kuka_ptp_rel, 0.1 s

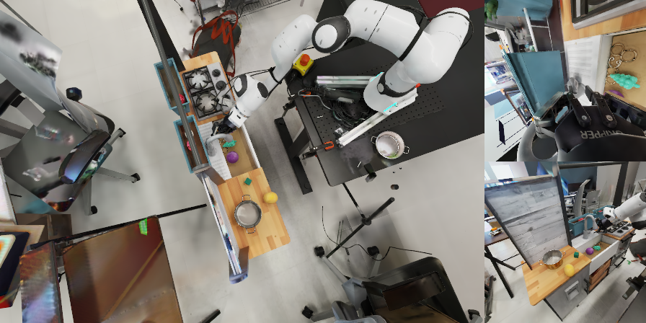R joints -48 95 43 -63 -142 183 -9, 748 -83 72, 72 17 -68, -69 6 -72, 37. Camera 733 306 1244, -6 -19 -98, -96 29 0

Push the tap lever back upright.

PTP_REL {A1 -0.26, A2 0.02, A3 0.19, A4 -0.24, A5 -0.34, A6 -0.15, A7 -0.10}
GRIP(35.2)
